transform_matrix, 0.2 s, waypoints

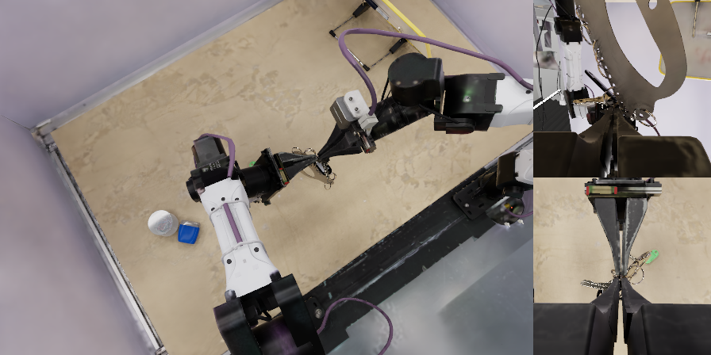R 263 53 212, 19 90 -39, 98 -21 -1, 2. L 268 80 196, -19 -90 -40, 98 -20 -2, 2. Camera 159 252 809, 20 -14 -97, -55 -83 0
right matrix: 0.088 0.978 0.189 0.263 0.383 -0.208 0.900 0.053 0.919 -0.007 -0.393 0.212; gripper: 0.002
left matrix: 0.057 0.980 -0.190 0.268 0.397 -0.197 -0.896 0.080 -0.916 -0.024 -0.401 0.196; gripper: 0.002

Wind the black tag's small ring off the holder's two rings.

right matrix: 0.088 0.978 0.190 0.263 0.395 -0.209 0.895 0.053 0.914 -0.003 -0.405 0.212; gripper: 0.000
left matrix: 0.065 0.980 -0.189 0.268 0.404 -0.199 -0.893 0.080 -0.913 -0.018 -0.409 0.197; gripper: 0.010
